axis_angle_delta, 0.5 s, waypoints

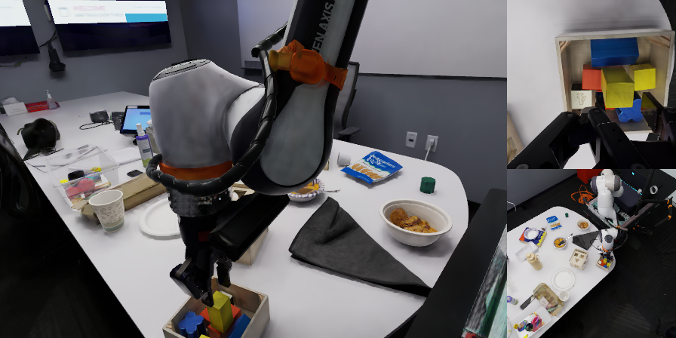R 378 383 114, 0 2 -100, -25 97 2, 41. Camera 68 550 483, 68 -60 -42, -68 -73 -8

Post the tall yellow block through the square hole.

position: 0.0 0.1 -2.8; rotation: -0.54 0.71 0.46 0.6; gripper: 4.1
